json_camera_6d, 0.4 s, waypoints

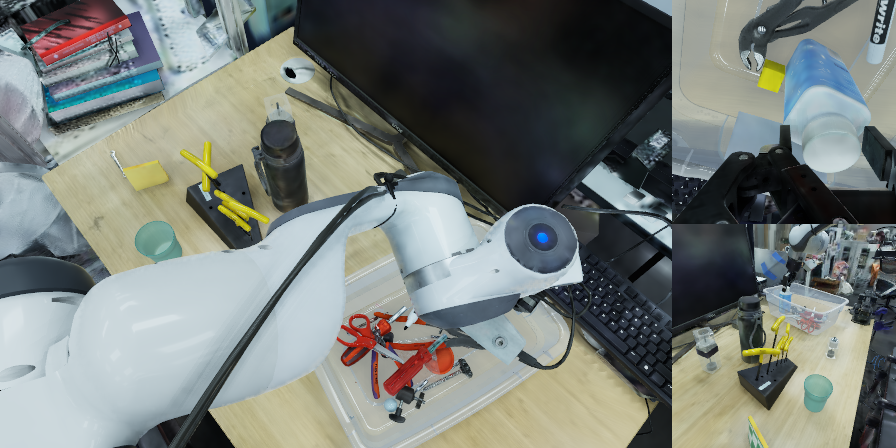R 256 104 744, 17 26 95, -75 -59 30, 57. Camera 854, 0 -45 -89
{"arm": {"position": [0.256, 0.104, 0.744], "rotation": [-0.642, 0.760, -0.098, -0.748, -0.593, 0.298], "gripper": 0.057}}

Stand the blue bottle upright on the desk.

{"arm": {"position": [0.254, 0.104, 0.743], "rotation": [-0.641, 0.761, -0.097, -0.748, -0.593, 0.297], "gripper": 0.000}}
